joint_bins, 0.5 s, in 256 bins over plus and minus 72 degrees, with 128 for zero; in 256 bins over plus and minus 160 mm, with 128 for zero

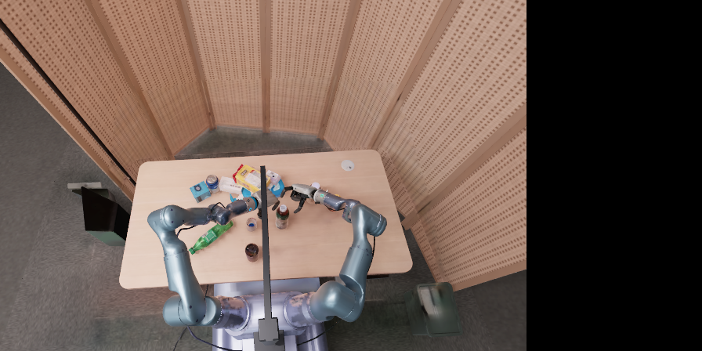R joints 65 -73 -9 -64 -102 44 87, 457 -123 220, -50 73 -47, 83 56 -2, 86, tips -33 76 127, -47 151 132, -46 75 91, -54 66 71, -70 68 55. L joints -90 -67 -7 -94 32 14 27, 404 -24 250, -30 -10 -95, 64 -76 -13, 56, tips -3 86 126, 12 135 141, 18 75 88, 38 79 89, 57 85 84. Camera -104 -6 1432, 51 -1 -86, -4 -100 -2

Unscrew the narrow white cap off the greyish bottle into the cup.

105 95 132 161 138 136 134 236 128 128 128 128 128 128 128 128 128 128 128 128 128 128 128 159 84 55 178 164 71 189 142 128 128 128 128 128 128 128 128 128 128 128 128 128 128 128
